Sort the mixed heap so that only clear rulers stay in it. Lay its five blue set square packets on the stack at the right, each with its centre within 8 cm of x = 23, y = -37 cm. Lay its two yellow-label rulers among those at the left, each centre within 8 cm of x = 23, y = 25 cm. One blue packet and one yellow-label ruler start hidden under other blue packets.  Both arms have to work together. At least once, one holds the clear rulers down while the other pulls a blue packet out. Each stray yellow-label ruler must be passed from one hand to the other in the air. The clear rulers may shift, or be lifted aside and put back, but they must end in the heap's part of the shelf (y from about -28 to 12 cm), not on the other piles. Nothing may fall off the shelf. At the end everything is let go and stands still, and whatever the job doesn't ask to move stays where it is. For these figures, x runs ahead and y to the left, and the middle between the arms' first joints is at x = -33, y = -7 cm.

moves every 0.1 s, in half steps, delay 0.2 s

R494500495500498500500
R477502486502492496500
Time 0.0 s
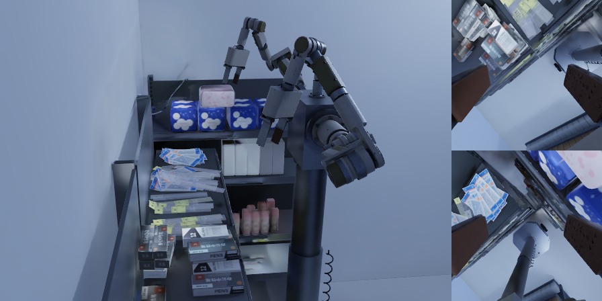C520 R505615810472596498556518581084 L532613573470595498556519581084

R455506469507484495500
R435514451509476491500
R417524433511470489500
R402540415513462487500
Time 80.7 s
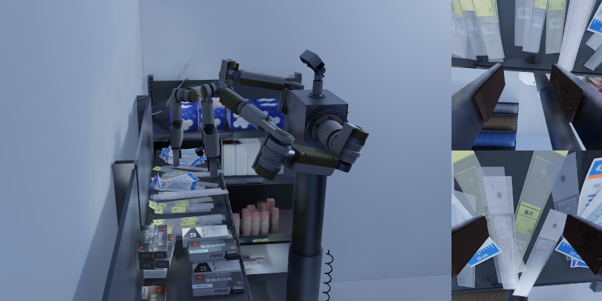C520 R449686705497600501501499600083 L488661629507600504481498598050

R580522356500504502500
R568518393500502500500
R543510436
R519504474
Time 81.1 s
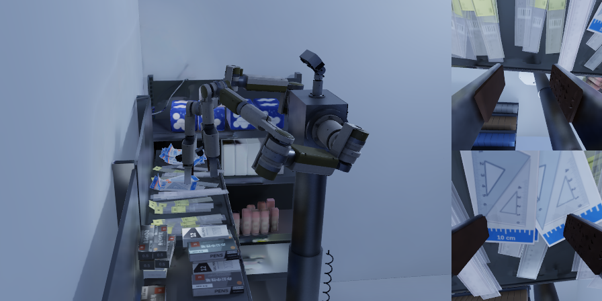C520 R465690675496600501505500600083 L488661629507600504481498598050

R505500494
hold
hold
hold
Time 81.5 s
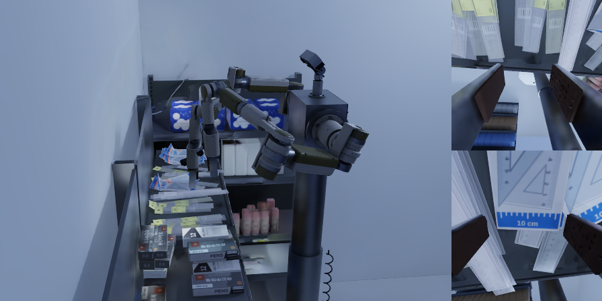C520 R467691672496600501505500600083 L488661629507600504481498598050

R498502500500502502500
R496502502498502504500
R496500504
R494500503500500504500
R494500501499500506500
R494500501
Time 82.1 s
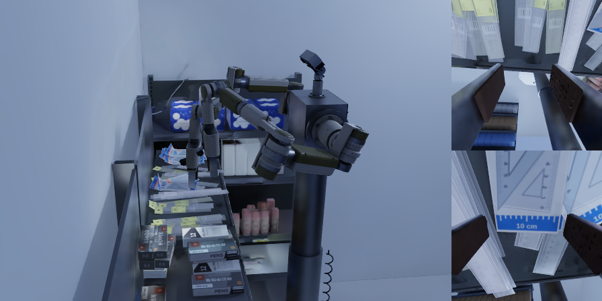C520 R466691672495600500506501600083 L488661629507600504481498598050

R494502501500502504500
R496502502498502504500
R496500502498500504500
R494500503500500504500
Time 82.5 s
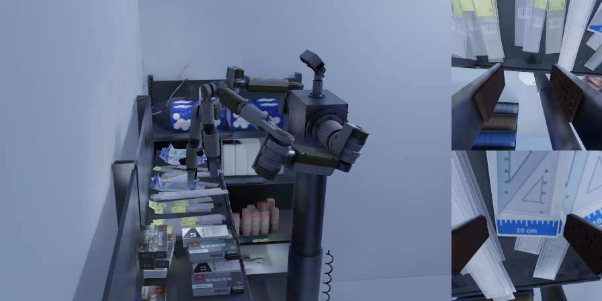C520 R465691672491600499506502600083 L488661629507600504481498598050

R494502501500500504500
R496502502499500506500
R496500502
R494500501498502504500
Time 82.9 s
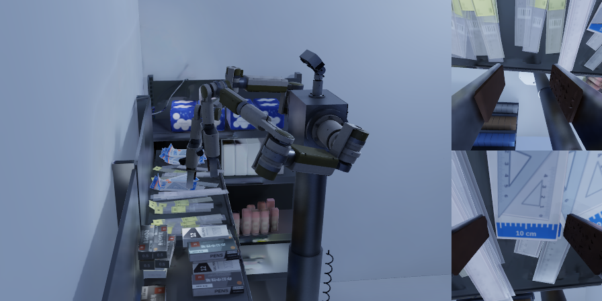C520 R464691673488599498506503600083 L488661629507600504481498598050

R494502501
R496502504500500504500
R496500502
R496500502498500504500
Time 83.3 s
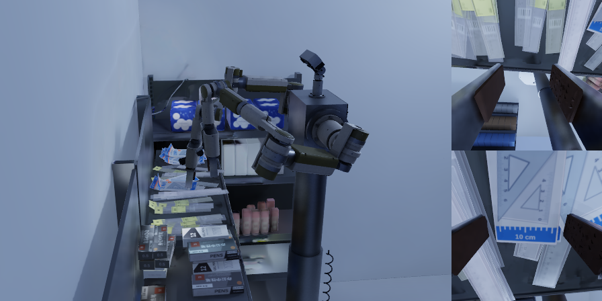C520 R463691673485599497506504600083 L488661629507600504481498598050

R494500501497502506500
R494502501
R496502502500500504500
R496500502
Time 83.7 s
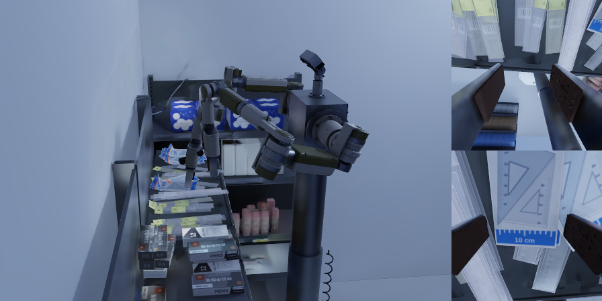C520 R462691673483598496507505600083 L488661629507600504481498598050

R496500502500500504500
R496500502497500506500
R496502502
R496504502
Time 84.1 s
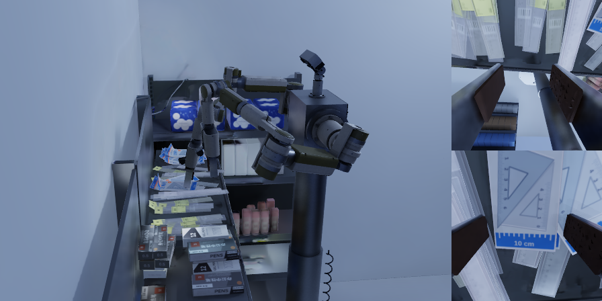C520 R461691673479598495506506600083 L488661629507600504481498598050

R496504500500502502500
R496504502500502504500
R498504502
hold
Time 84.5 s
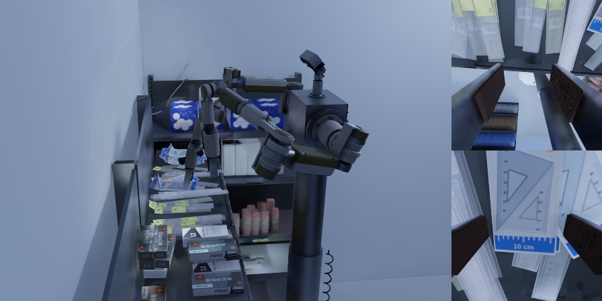C520 R460692674478597495507506600083 L488661629507600504481498598050

R498502500
R498504500
R500506500
R500506500
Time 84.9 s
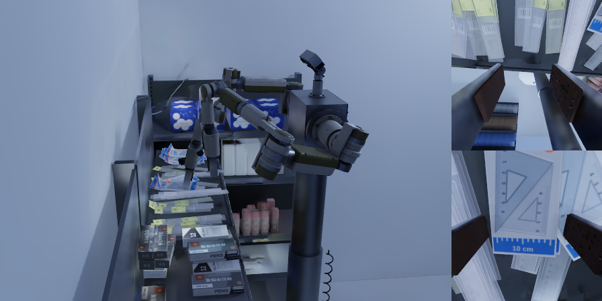C520 R460692674477597495507506600083 L488661629507600504481498598050

R500500500
R500500500
hold
hold
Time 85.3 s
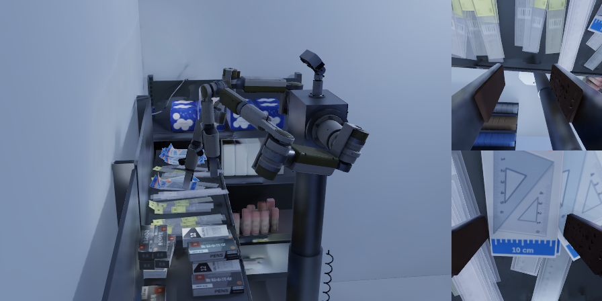C520 R460693674477597495506506600083 L488661629507600504481498598050

R500500498
R498500496
R499500494
R499500494
R500500496
R500500496502500500500
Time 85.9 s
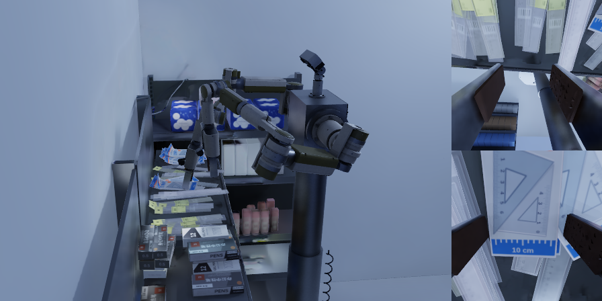C520 R460693673477597495507506600083 L488661629507600504481498598050

hold
R500504496506500499500
R500506498508500499500
R502506496508500501500
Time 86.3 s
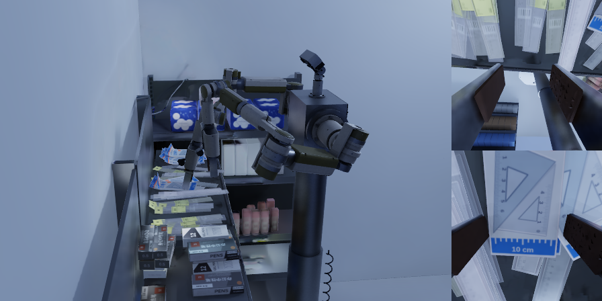C520 R460693673477597497507505600083 L488661629507600504481498598050

R500504498508500501500
R502506498508500499500
R502506498510500499500
R500504498
